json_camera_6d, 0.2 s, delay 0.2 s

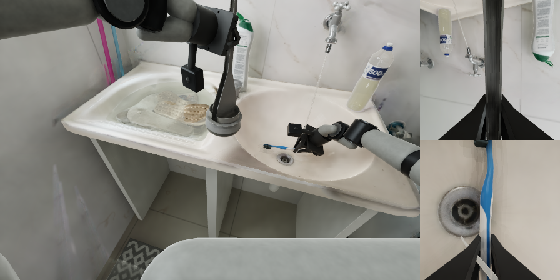R 328 36 787, -37 43 82, 18 -83 52, 10. L 48 -208 427, 63 -17 76, -72 -48 49, 12. Base. Camera 457, -1 -70 -71
{"right": {"position": [0.328, 0.036, 0.787], "rotation": [-0.910, -0.342, -0.235, 0.180, -0.835, 0.520], "gripper": 0.010}, "left": {"position": [0.048, -0.208, 0.427], "rotation": [-0.284, 0.858, 0.428, -0.723, -0.485, 0.492], "gripper": 0.012}, "base": [0.000, 0.000, 0.000]}

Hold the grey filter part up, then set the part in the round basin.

{"right": {"position": [0.328, 0.036, 0.787], "rotation": [-0.909, -0.343, -0.236, 0.181, -0.836, 0.519], "gripper": 0.000}, "left": {"position": [0.049, -0.210, 0.426], "rotation": [-0.284, 0.857, 0.430, -0.721, -0.486, 0.493], "gripper": 0.000}, "base": [0.000, 0.000, 0.000]}
